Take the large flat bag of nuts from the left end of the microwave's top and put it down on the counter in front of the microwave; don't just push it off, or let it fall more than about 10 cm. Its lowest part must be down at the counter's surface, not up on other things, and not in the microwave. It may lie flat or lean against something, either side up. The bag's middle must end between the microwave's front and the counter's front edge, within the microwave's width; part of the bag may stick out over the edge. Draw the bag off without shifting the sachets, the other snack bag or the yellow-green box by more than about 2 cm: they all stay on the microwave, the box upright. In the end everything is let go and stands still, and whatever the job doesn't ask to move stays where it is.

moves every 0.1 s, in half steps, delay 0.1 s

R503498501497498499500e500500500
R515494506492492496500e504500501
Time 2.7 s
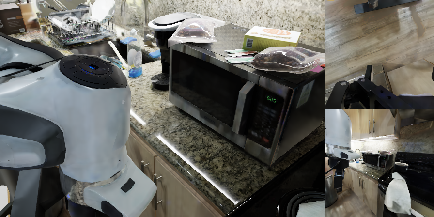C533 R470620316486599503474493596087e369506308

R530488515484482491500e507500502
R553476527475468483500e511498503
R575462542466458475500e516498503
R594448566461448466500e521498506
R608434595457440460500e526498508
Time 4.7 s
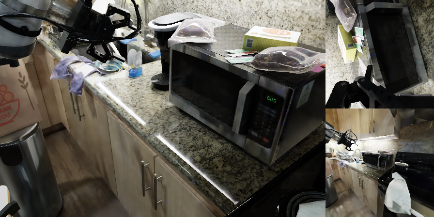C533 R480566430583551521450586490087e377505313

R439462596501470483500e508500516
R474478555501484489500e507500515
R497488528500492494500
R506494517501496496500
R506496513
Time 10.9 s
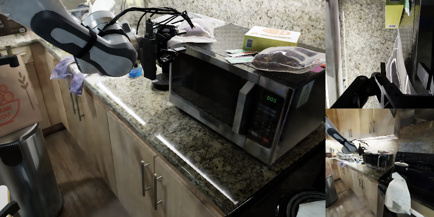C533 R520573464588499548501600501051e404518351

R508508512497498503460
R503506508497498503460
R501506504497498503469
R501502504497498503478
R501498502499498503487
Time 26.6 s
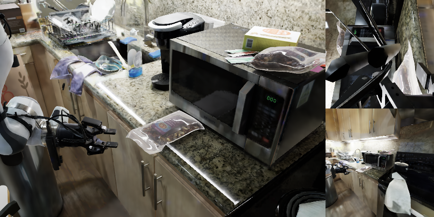C533 R465636414599500490500600500048e393528370

hold
hold
hold
hold
hold
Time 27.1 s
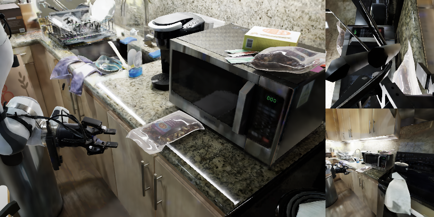C533 R465636414599500490500600500048e393528370

done
